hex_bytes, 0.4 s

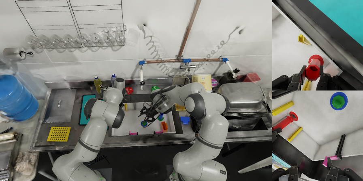R 45 1241 565, -67 72 -17, 61 42 -67, 53. L -173 1323 714, -15 97 -17, -74 0 67, 33. Camera 1250, 0 83 56, 100 0 0

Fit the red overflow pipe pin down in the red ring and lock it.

9928978F35A995056564C8078057FD7FB805800FFF
